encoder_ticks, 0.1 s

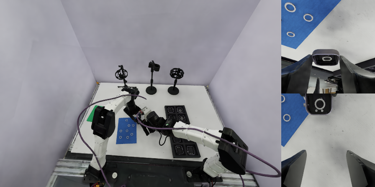R joints 52 93 62 -18 8 10, 263 12 103, 52 44 -73, 64 -76 -1, 63. L joints -25 125 109 -77 8 -64, 337 91 84, -11 -8 -99, 64 -77 0, 43. Camera -77 43 832, 66 2 -75, 0 -100 -3
2642,3103,2749,1849,2143,2160,63,1762,3475,3287,1167,2134,1315,43

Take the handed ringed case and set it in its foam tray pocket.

2647,3150,2788,1876,2156,2164,64,1708,3459,3256,1185,2147,1255,0
